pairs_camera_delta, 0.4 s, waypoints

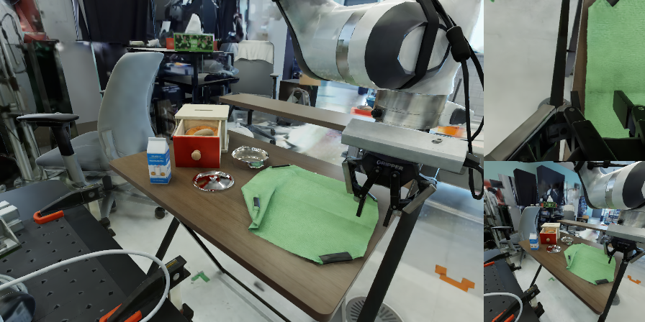R 233 95 462, -5 91 42, -81 -28 52, 40. Camera 302, 4 -91 -41

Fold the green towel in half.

position x=-3 y=+26 z=+10 rotation rx=-0.5 ry=+0.1 rz=+0.1 grip=+1
